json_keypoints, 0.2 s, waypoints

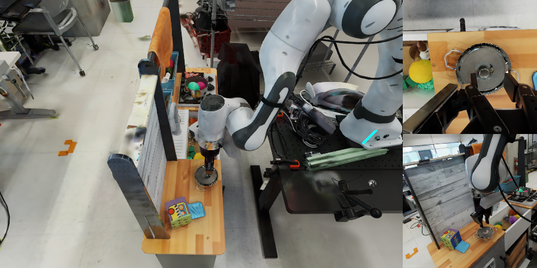R 591 135 95, -2 2 -100, 1 100 2, 42. Camera 620 634 895, 1 -64 -77, -100 -3 1
{"arm": {"points": [593.5, 133.0, 214.6, 591.2, 104.4, 94.0, 591.7, 166.2, 95.2]}}

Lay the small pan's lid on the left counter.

{"arm": {"points": [598.3, 134.1, 213.9, 597.4, 103.2, 93.9, 598.4, 165.1, 93.9]}}
